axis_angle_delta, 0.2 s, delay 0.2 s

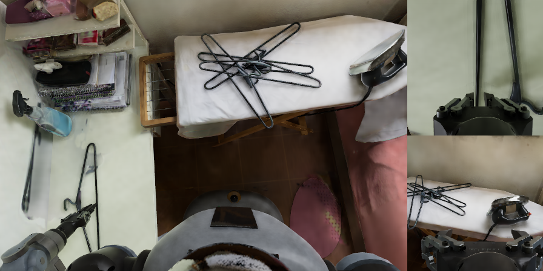R 301 -467 238, 77 28 -58, 35 -94 1, 103. L 94 519 -51, 51 -9 -85, -17 96 -21, 19. Camera 143 0 869, 23 11 -97, 3 -99 -11

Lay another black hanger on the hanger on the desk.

left position: -0.6 -0.1 2.5; rotation: -0.61 0.76 -0.24 0.2; gripper: 2.0
